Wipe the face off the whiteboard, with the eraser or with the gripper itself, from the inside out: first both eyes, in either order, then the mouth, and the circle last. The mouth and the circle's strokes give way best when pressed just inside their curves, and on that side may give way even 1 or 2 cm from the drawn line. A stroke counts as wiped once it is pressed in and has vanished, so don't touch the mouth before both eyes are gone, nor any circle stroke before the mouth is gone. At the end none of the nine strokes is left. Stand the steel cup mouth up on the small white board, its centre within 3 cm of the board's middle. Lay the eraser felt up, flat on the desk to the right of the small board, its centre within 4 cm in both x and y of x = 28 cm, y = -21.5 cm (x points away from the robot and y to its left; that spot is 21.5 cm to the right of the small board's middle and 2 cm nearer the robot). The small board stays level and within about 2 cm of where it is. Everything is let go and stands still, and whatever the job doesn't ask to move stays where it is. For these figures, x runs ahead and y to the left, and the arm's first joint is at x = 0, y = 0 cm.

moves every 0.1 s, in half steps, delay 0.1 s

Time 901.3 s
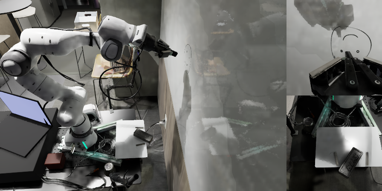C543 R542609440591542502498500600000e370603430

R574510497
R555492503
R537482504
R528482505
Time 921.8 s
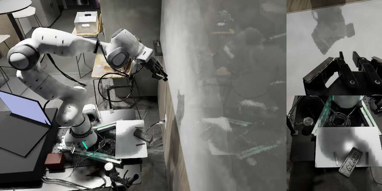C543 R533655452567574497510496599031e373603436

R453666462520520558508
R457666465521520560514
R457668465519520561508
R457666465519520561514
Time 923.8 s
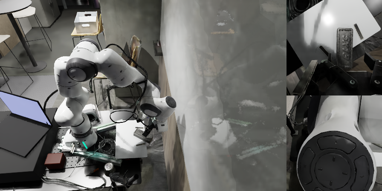C543 R506742429465592515546503589078e439602421

hold
hold
hold
hold
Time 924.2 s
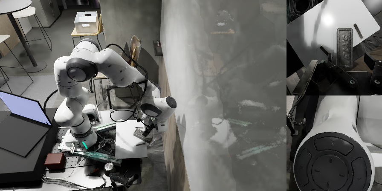C543 R506742429464592516548504588078e439602421

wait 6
R503516498
R507534496
R509564495499502498500
R512590493
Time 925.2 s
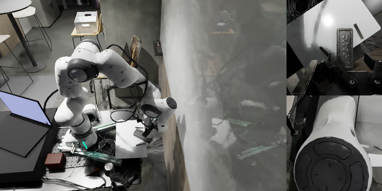C543 R506744429464592516548504588078e441603421

R510596494
R509590495
R509566495
R510544497
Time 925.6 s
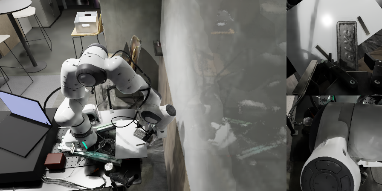C543 R506755429464592517550504587078e448606419

R511518496497496495460
R510500497497496495460
R509494495497496495460
R507494496497496495460
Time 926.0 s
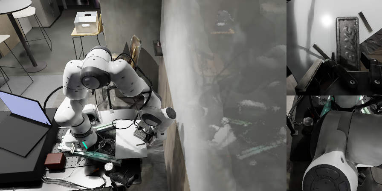C543 R507760429463591518550504586059e452609418

R502496496497496495460
R501496497497496495460
R501496497497496495460
R501496497497496495460
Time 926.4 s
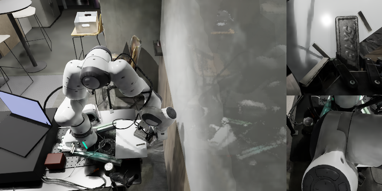C543 R507760429464591518550503586045e452609418

R500496496495496496490
R500496496496496498490
R497498495
R494498494
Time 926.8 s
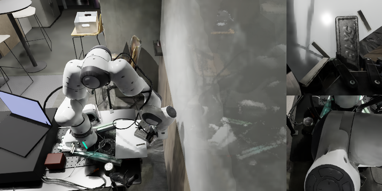C543 R508759429464592516549503587045e452609419

R493498495
R494500497
R496500500
hold
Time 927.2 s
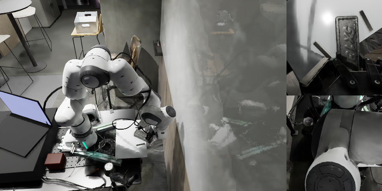C543 R507759428465592515549504587045e451608419

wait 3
R501482502
R501464502
R497436506486504496490
R488412511474506494490
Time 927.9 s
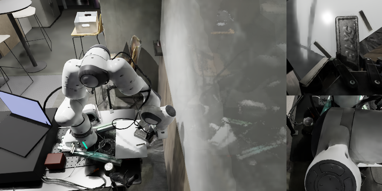C543 R508757428466593515549504587045e449607420

R475404521456510491490
R466406529440512488490
R458414531429516485490
R455422530425518481490
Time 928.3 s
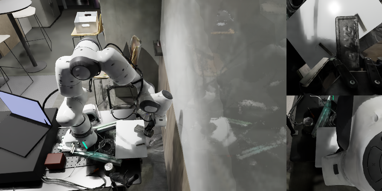C543 R508747430471596498552517583045e440602424

R457434529423520475490
R461442525425522470490
R468458521431522457490
R475470517438520448490
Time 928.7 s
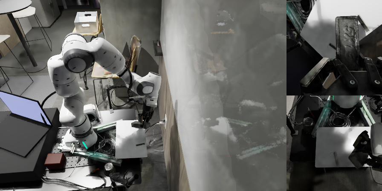C543 R502736436483590459565541564045e428598431

R477482513441518442490
R479486512443516438490
R480488514443516433490
R480492518443516433490
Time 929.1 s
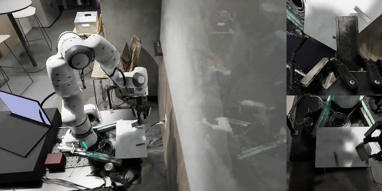C543 R499733439505575434582535546045e426598435

R483500523443516433490
R487508526445516437490
R496524525455514450490
R502540527466512464490
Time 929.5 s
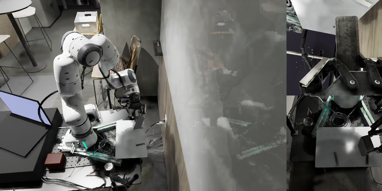C543 R495730440523548416593513533045e432601443

R507548519477510481490
R510546513484508493490
R509532508491506501490
R510518506493506504490e527524523
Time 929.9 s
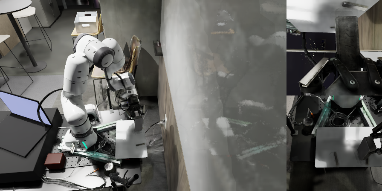C543 R494735443527536411595503530045e442608451

R507508505495504503490e515516519
R506504506496504505490
R502504508496504505490
R501506506497504506490
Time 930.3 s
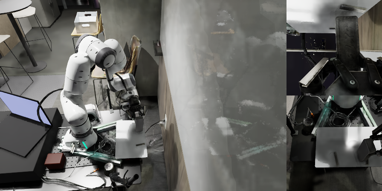C543 R495736443527535410595503530045e444609452

R499506503497504506490
R498506501497504506490
R496504500497504506490
R496500500
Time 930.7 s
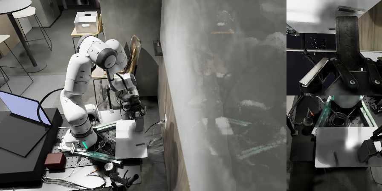C543 R496737443526535410596503529045e445610453

hold
hold
hold
hold
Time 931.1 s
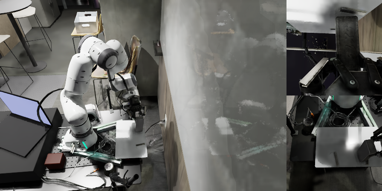C543 R496737443524534409596506528045e446611454

hold
R500502500
R500508500
R500512500
R500518500
R500522500
R502526499e503512521
R503526501e500512523
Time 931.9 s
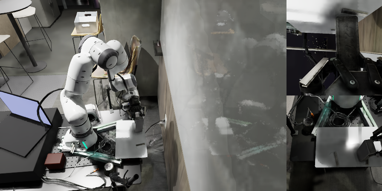C543 R495738443524534409596507528045e447612454

R502530503
R501532506
R501534506
R500534504506500499490
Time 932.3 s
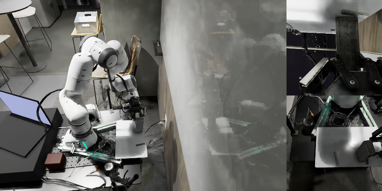C543 R495739443525532408596507528045e446613457

R500500500500500500490
hold
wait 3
R500502500500500500527
R500500500500500500527
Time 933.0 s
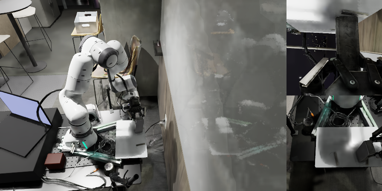C543 R496739443525531408596507528045e446613457

R500500500500500500527
R500500500500500500520
R500480500500500500510
R500462500e464476493
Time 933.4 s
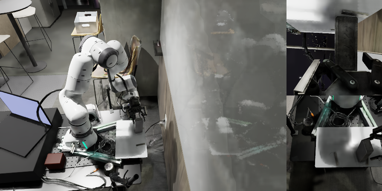C543 R495739443525531408596507528072e446613457

R497424495503502501500e436452470
R494392490505506501500
R478396462520518507500
R462412430532532512500
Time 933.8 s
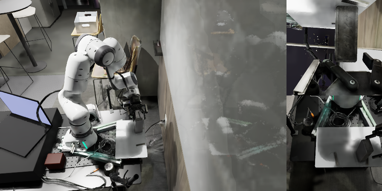C543 R496733443522531408596508526073e442610456

R443448392547548517506
R433482368558558520506
R427506357563564521507
R424516357565566520500
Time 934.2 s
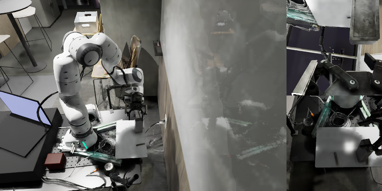C543 R489723430493550414599516502079e429600441

R419530364559560514500
R416540371553554508500
R409558377542542501500
R403572383534534494500
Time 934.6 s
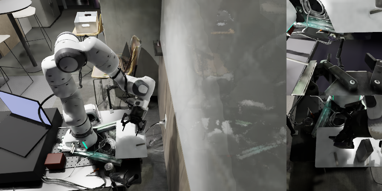C543 R479726408462569438593529476081e421596427

R397582386526530489500
R399586385523526487500
R404582385520524486500
R407580387520522486500
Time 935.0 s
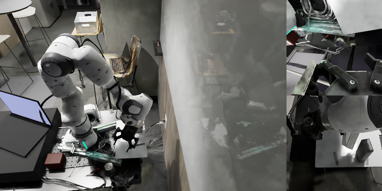C543 R466738391454578456588531464081e417596420

R424564412516518488500
R441550434510514490500
R466534464505506493500
R482522485
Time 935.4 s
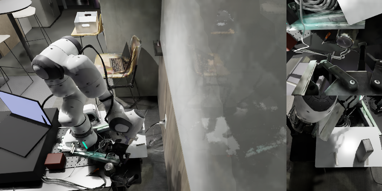C543 R455746377454583468585530457081e416596416

R491516496
R492512498
R492510498
R492510498
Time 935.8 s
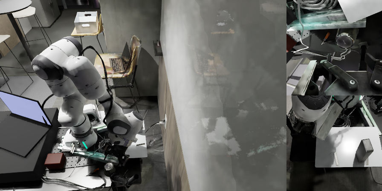C543 R455747376455584469585530456081e416596415

R492508498
R492506498
R496502500
R500500500
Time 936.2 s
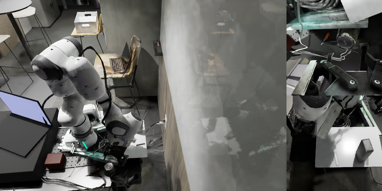C543 R454748376455584469586530458081e416596415

hold
hold
hold
hold
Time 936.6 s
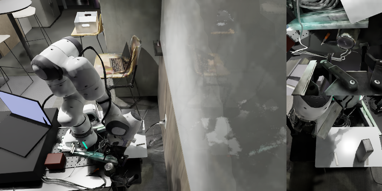C543 R453749376456584468586529457081e416596415

hold
hold
R493514500496500493500
R488528503491500484500
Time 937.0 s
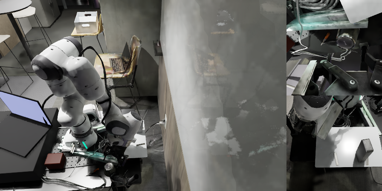C543 R454749376456584468586528457081e416596415

R478554506489500476500
R472574512488502472500
R475584512493502481500
R480588509498504489500
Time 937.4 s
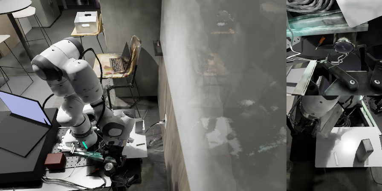C543 R452755376467586461589515457081e418596414

R489572502
R496554493
R504530486499502503460
R507510484499500503460
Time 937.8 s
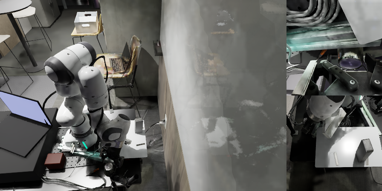C543 R449764378470587462589512456081e429599413

R508502486498500501460
R507498489500500500460
R506498490500500500460
R506498490500500500460
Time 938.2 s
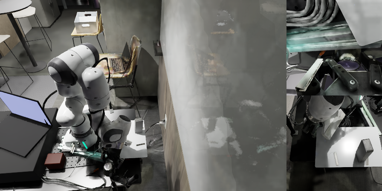C543 R449765378469587462589512456063e432600413

R506498490500500500460
R506498490
R505498493
R504500495
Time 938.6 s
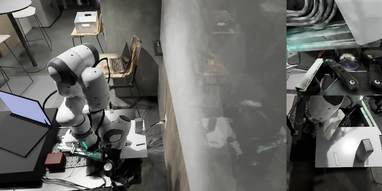C543 R450765377469587462589512455063e432600413

hold
hold
hold
hold
